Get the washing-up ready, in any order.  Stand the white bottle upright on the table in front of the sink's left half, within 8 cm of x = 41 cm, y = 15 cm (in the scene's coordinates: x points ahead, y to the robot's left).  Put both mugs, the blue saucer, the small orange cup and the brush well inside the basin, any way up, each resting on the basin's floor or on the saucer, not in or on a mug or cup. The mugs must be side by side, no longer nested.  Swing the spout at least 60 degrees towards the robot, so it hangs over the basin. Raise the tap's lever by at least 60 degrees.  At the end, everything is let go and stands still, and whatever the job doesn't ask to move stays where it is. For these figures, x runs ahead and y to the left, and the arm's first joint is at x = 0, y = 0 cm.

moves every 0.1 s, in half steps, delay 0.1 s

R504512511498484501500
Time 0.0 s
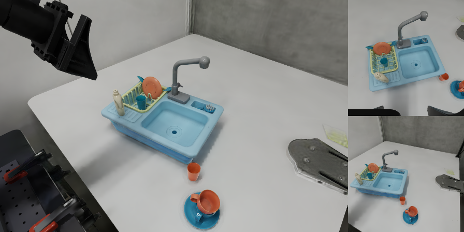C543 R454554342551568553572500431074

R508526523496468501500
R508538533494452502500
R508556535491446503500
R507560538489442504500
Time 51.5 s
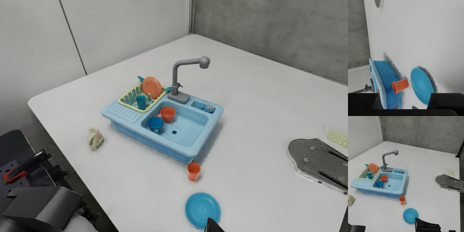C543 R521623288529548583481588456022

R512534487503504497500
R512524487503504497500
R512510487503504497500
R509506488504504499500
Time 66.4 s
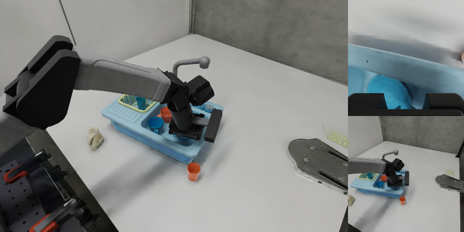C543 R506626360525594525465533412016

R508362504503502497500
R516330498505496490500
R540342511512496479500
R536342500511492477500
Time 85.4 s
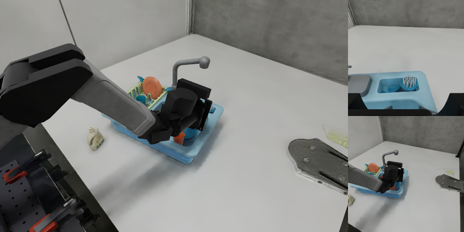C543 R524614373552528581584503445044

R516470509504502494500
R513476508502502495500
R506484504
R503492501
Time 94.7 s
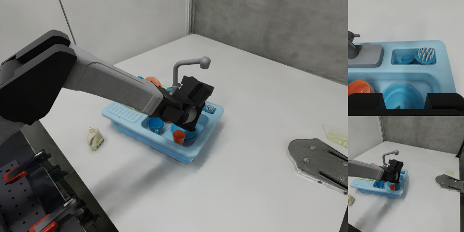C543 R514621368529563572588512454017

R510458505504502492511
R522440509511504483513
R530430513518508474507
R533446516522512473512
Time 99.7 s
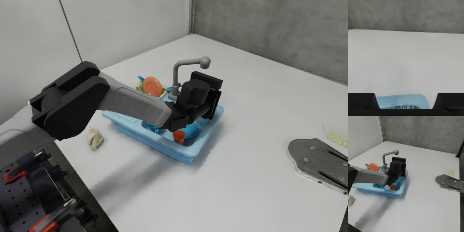C543 R536615386555525580582501443026

R499502498500498500493
R499502498500500500493
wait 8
R497502499
R497502499
R497504499
hold
hold
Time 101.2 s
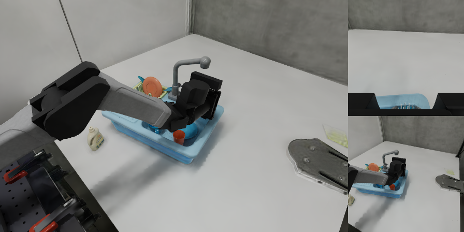C543 R536615386555525580582501443026

R503474501501500497490
R506448504502500495490
R506408506501500497490
R508368510500500500490
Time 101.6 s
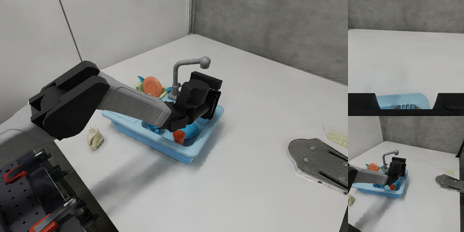C543 R536615386555525580582501443026

R511372513
R516386520509498488490
R515418518509498488490
R507448514506498494490
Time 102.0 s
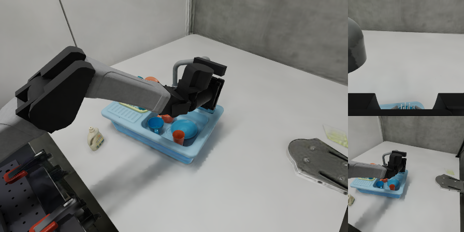C543 R536605385554529579582502443026

R505460513504498494490
R507458514506498494490
R507458513506498494490
R504464511504498494490
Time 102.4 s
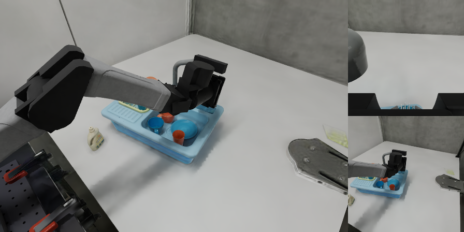C543 R536603386555528579582502443026

R499480509
R498488507
R499492504
R501492502
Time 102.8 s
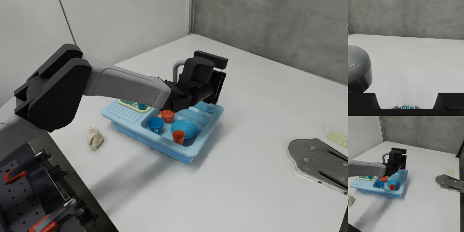C543 R537600387555526580582501443026

R502494499
R501496497
hold
hold
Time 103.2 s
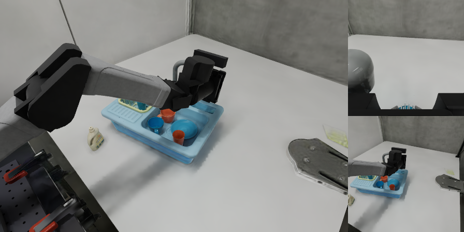C543 R537599387554525580583501444026

hold
R499504498
R499504498
R501504497
R499504498
R499504498
R499504498
R499504498
R499504498
R486480479496496506490
R472454463491492512490
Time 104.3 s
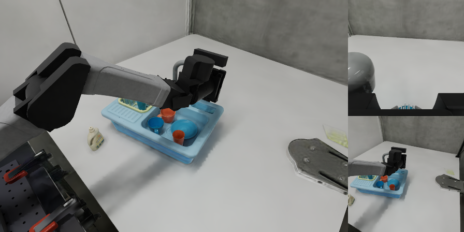C543 R537598387554526580583501444026

R453464451489490512490
R446480445490490508490
R440522434487492511490
R439566435483492517490
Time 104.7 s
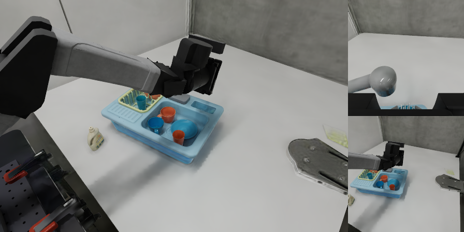C543 R528588382549531581585504447026

R437590437480492520490
R437590442480490520490
R451594452477490519490
R468592465476490517490
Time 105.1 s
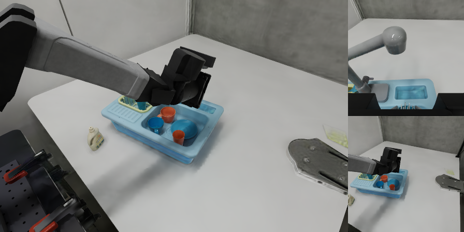C543 R518598374541544580586509450026

R484582474479492512490
R493586481483492510490
R504586488484494508490
R507594491484494510490
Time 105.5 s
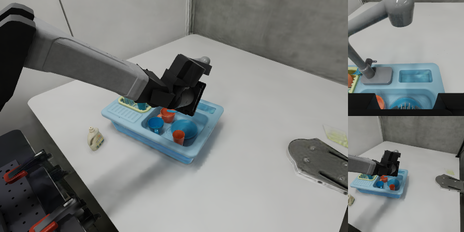C543 R514603371536553577588510453026

R503604490485496512490
R500606489485496512490
R498598488485496512490
R500584489488498508490
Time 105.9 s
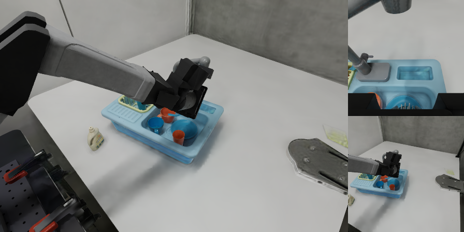C543 R515608371533557576588510454026

R500578489490498508490
R499580490491500510490
R496586489491500510490
R493590486491500512490
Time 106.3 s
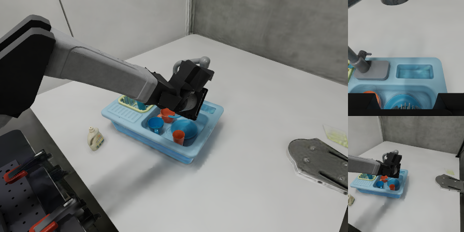C543 R515610371532558575589510455026

R491588486491500510490
R493582487491500510490
R493578487491500510490
R493578487493500509490
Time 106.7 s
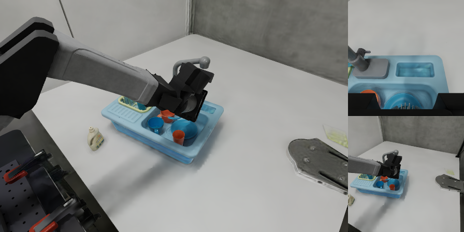C543 R515611371531559575589510455026

R493576487493500509490
R493578487493500509490
R493570487493500509490
R497550491494500506490
R502520495
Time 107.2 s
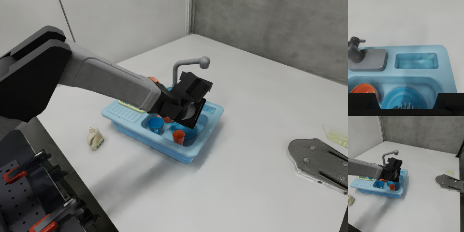C543 R514618370529562573588512455026

R508498497
R508490499
R503496497
hold
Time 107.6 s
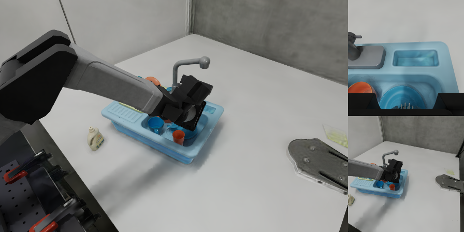C543 R514621369528563573588512455026

hold
hold
hold
hold
R500498500500500500515
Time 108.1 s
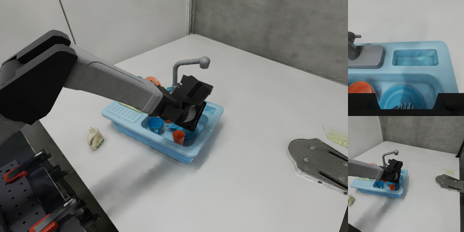C543 R514621369528563572588513455026

R500498500500500500515
R500498500500500500512
hold
hold
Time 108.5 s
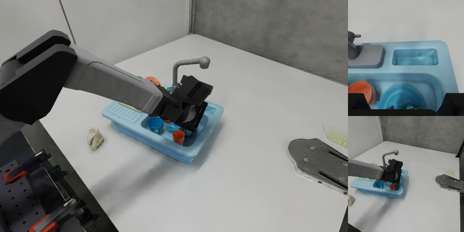C543 R514621369528563572588513455039

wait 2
R505476502502500495500
R511454507506500492500
R505418496504500494500
R498382488504498499500
R509362497520492495507
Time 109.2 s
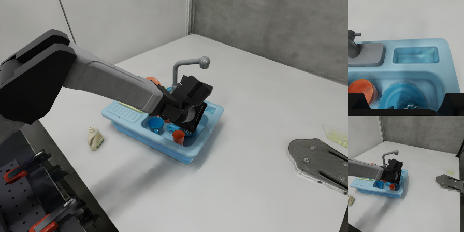C543 R513621369527564572588514455039

R530350513540486486507
R533360522550480486508
R523378524553476494505
R513386529553474500509
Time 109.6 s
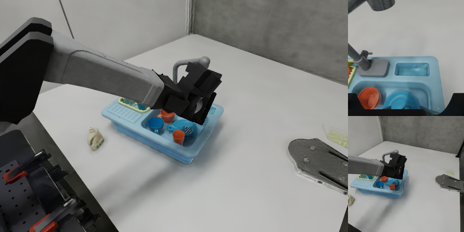C543 R517606367526554580590517460050

R508390533556472501506
R503404533553470507508
R497428527549470512505
R494450524547470517509
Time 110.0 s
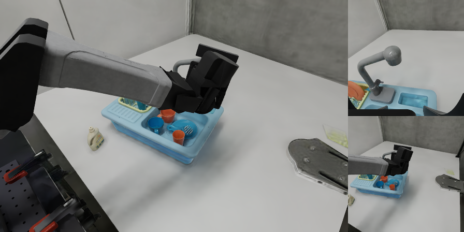C543 R524588370521530593595518473060

R492466518544468523506
R487470517542466528509
R485472518540466530505
R478478533525472534500
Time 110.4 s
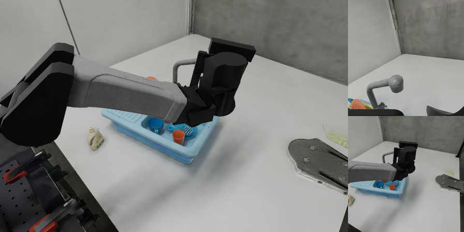C543 R529574374508499600599515492073

R475488549507480538500
R477498542500486530500
R477502531501490515500
R477514525500492511500
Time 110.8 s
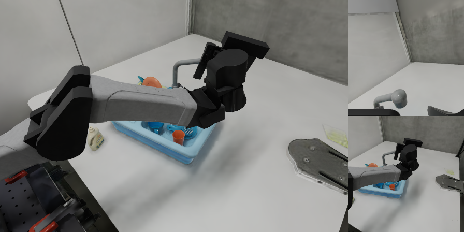C543 R530569377502492600597526500074

R483524517498494511500
R486526514497494510500
R486526514499494509500
R488524513498494507500
